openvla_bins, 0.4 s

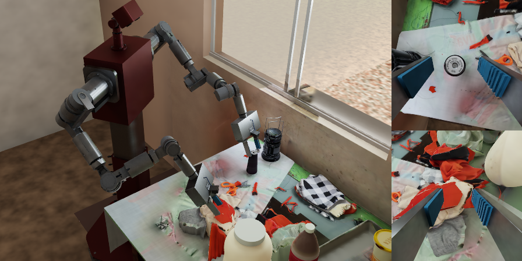R 82 291 1654, 54 75 37, -21 55 -81, 44. L 263 88 1983, 30 91 29, -65 42 -64, 67. Camera 1324, 0 -83 -56

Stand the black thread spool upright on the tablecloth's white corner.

128 128 128 128 128 128 155 128 141 135 128 128 128 215
